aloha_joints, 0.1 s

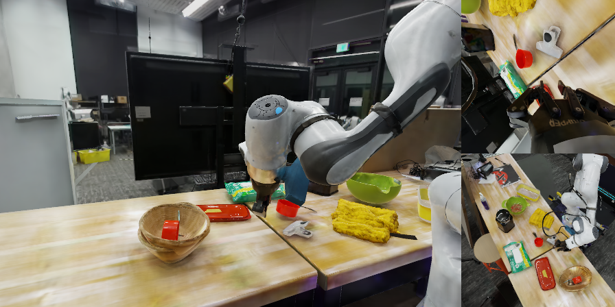R joints 33 -21 5 -152 -44 127 34, 396 150 82, 42 -42 -81, -38 73 -57, 42. Camera -55 590 352, 80 -57 -19, -58 -82 1
[0.567, -0.370, 0.079, -2.653, -0.770, 2.215, 0.601, 0.48]

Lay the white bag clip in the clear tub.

[0.583, -0.461, -0.021, -2.652, -0.547, 2.138, 0.451, 0.48]
